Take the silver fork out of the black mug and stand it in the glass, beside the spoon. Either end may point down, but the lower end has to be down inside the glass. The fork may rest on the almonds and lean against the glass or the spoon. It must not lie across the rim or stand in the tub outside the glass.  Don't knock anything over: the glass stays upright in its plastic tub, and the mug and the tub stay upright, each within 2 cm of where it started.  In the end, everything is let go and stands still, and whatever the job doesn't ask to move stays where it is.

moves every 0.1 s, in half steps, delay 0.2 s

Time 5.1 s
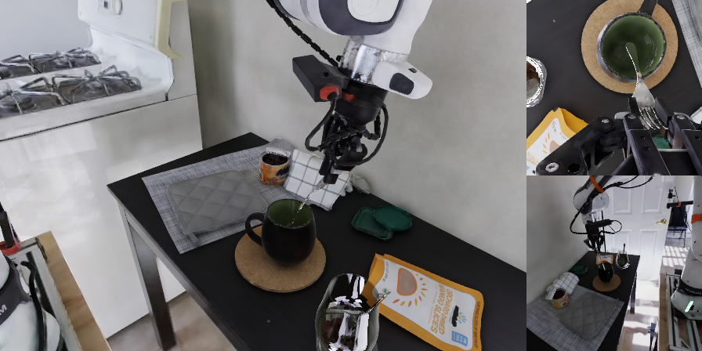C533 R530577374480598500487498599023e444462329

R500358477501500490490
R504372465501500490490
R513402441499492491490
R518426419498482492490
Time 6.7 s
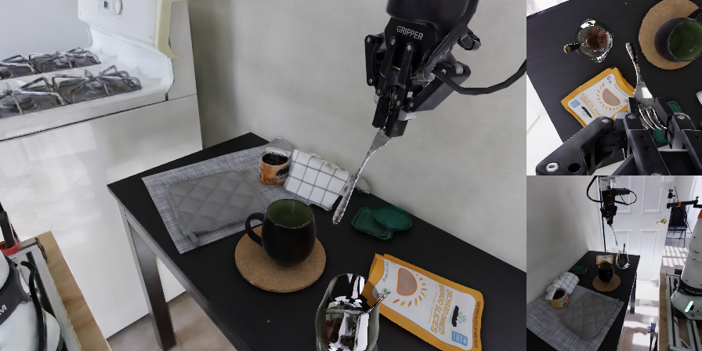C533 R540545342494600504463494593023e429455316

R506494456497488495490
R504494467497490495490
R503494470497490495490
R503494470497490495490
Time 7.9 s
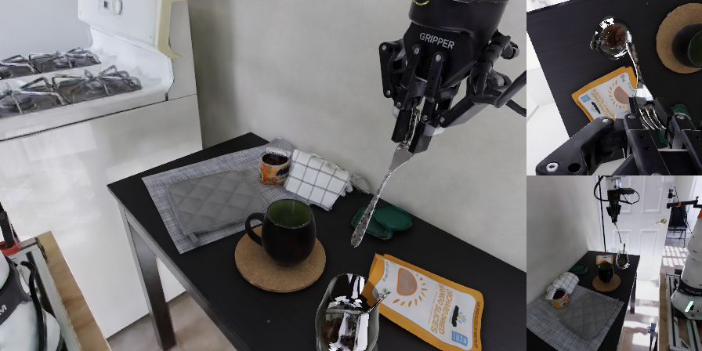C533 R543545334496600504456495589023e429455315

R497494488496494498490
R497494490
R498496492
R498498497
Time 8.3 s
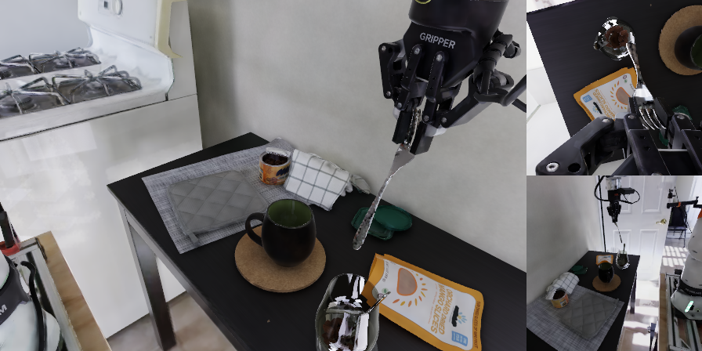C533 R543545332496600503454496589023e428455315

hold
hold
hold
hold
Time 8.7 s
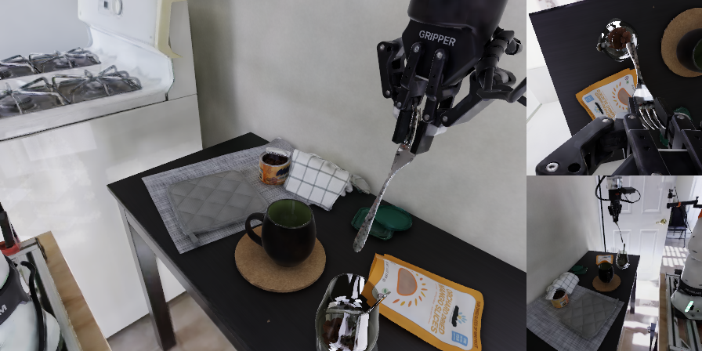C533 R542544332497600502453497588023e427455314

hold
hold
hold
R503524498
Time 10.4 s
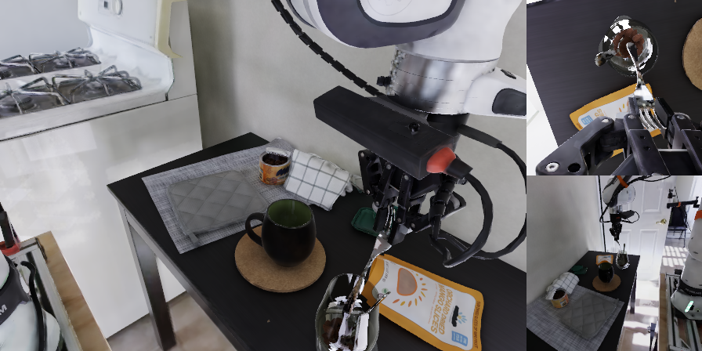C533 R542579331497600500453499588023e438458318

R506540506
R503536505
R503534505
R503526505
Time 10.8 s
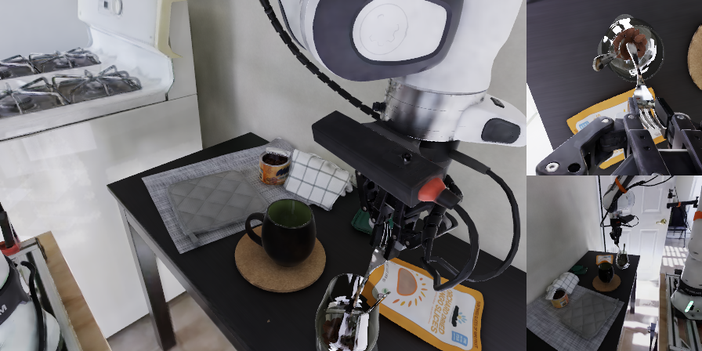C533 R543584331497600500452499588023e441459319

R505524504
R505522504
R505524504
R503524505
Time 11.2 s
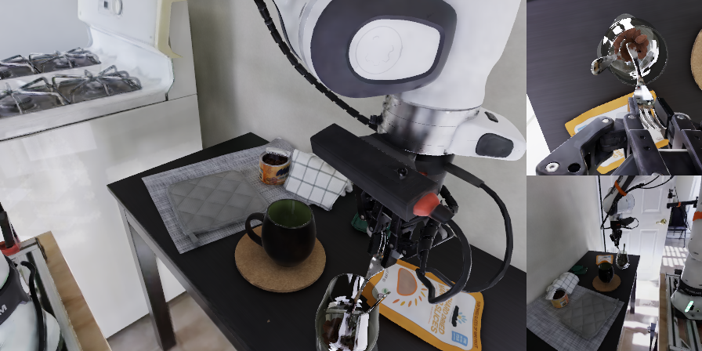C533 R543587331497600500452499588023e443460320

R503520505
R503514505
R503510505
R503508505
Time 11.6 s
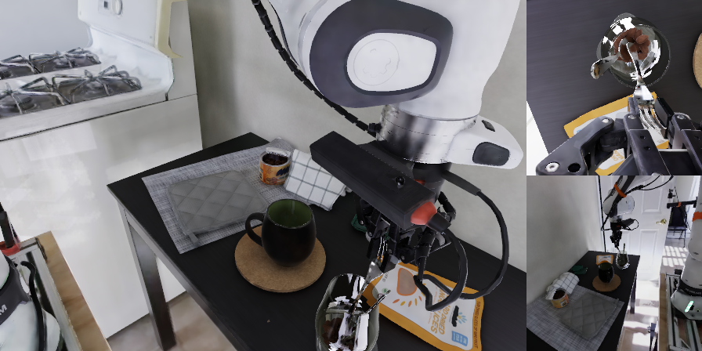C533 R543589331497600500452499588023e444460320

R505508504
R505504501
R504502500
R504500500
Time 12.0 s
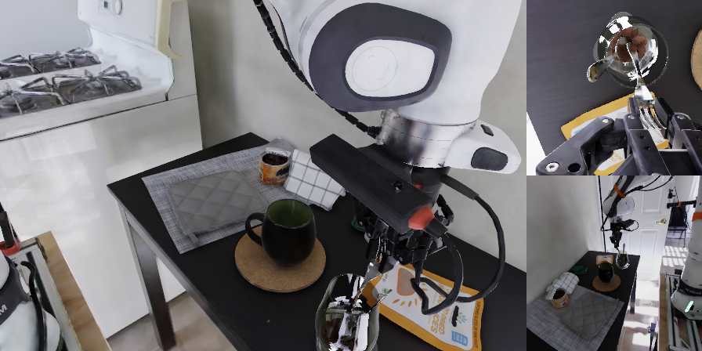C533 R543590332497600502453497588023e444460320

R504498500
R505498501
R504498502
hold
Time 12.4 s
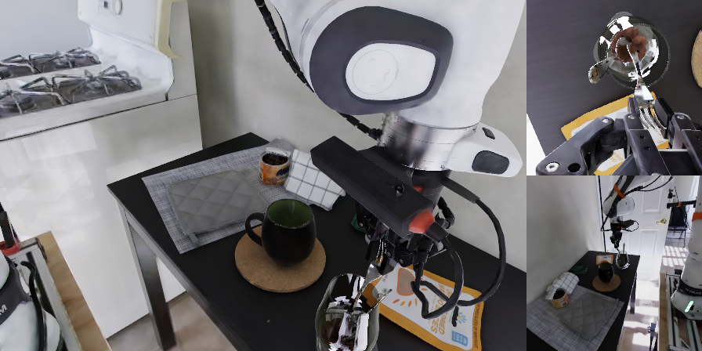C533 R543590331497600502453497588023e445461320

hold
hold
R497500499500502500524
R497500499500502500524
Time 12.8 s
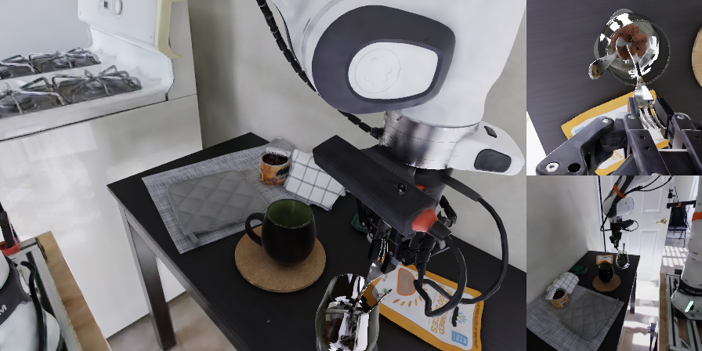C533 R543590332497600502453497588023e445461320

R497500499500502500524
R497500499500500500517
R497500499500500500507
hold
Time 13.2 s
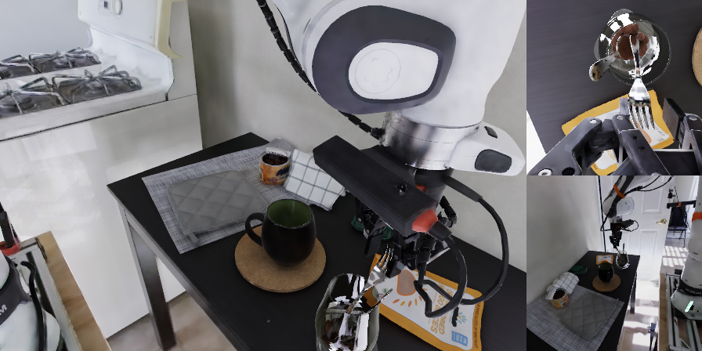C533 R544590331497600502453497588047e445461320

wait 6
R497472499
R497444499
R497408499500500500525
R497378499500500500525
R498364497497500499540
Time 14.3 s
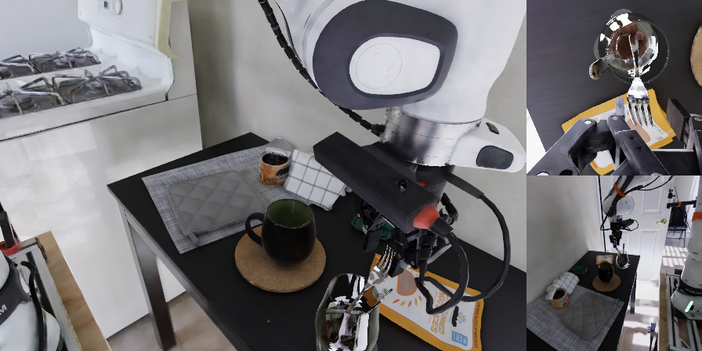C533 R544586332497600503453496588048e442460319

R496364493497502499532
R495404491496502500523
R495444491496502500514
R495478489494502501505
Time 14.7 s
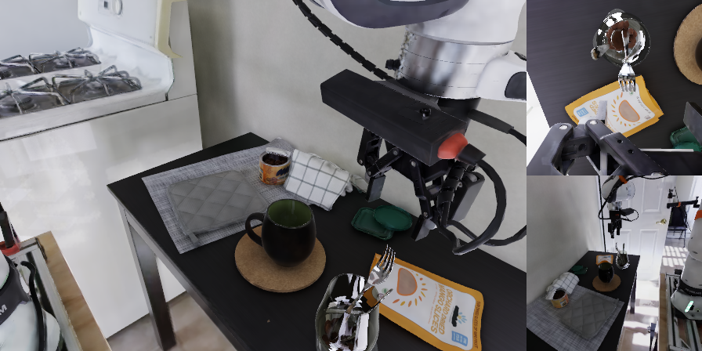C533 R544568333498600505453495588084e436457317

R498496489494502501500
R498498489494502501500
R498498489494504501500
R500498493
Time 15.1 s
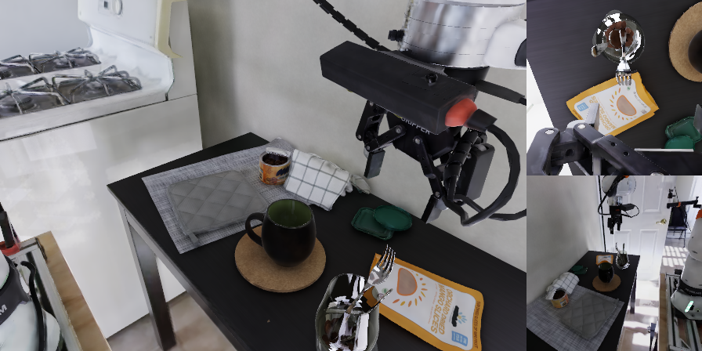C533 R543565332498600504452495588089e433456316

R501498495
hold
hold
hold
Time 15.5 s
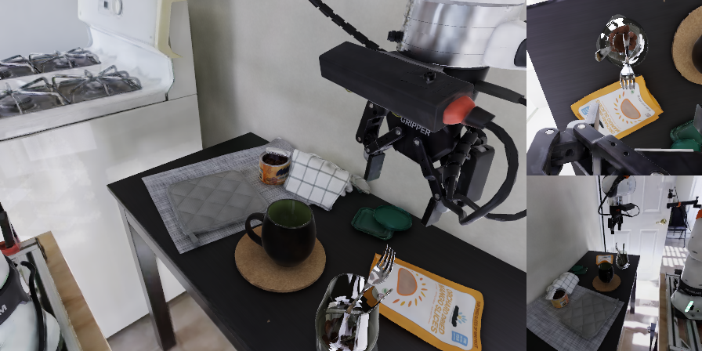C533 R543565331497600502454497589089e433456316

hold
hold
hold
hold
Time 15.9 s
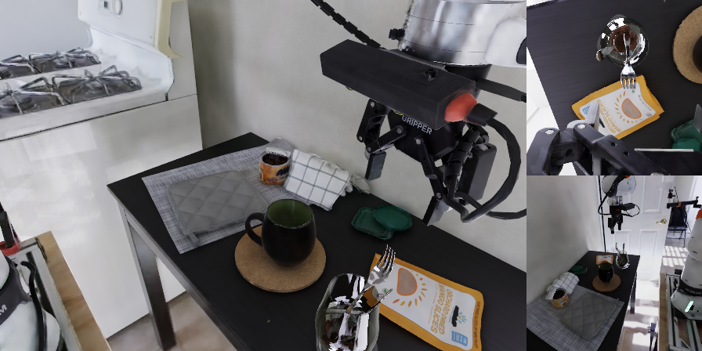C533 R543565331497600502454497589089e433456316

hold
hold
hold
hold
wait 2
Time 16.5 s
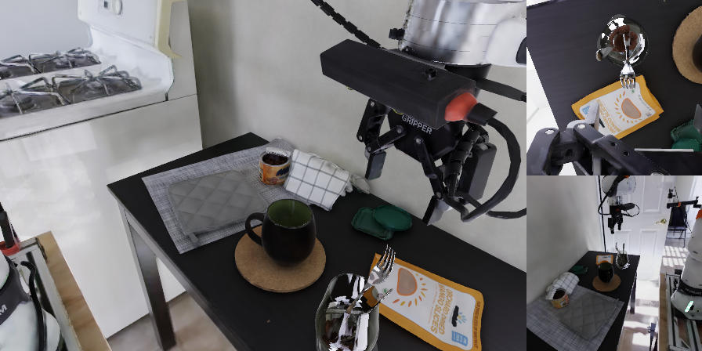C533 R543565331497600502454497589089e433456316

hold
hold
hold
hold
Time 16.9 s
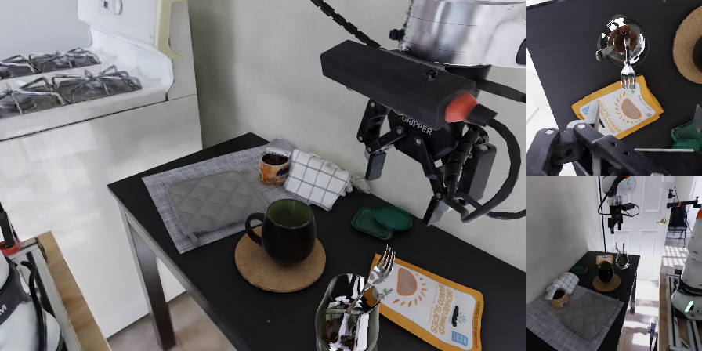C533 R543565331497600502454497589089e433456316

hold
hold
hold
hold
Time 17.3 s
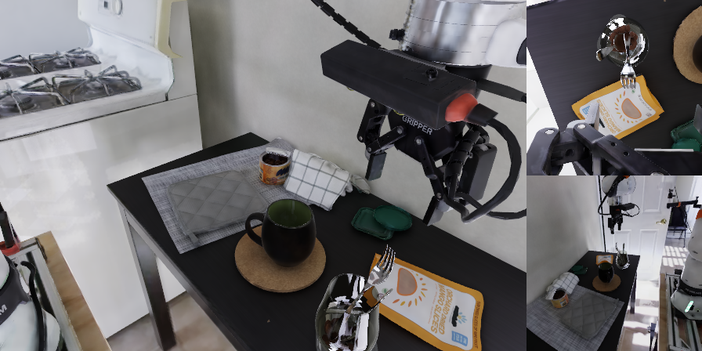C533 R543565331497600502454497589089e433456316

done
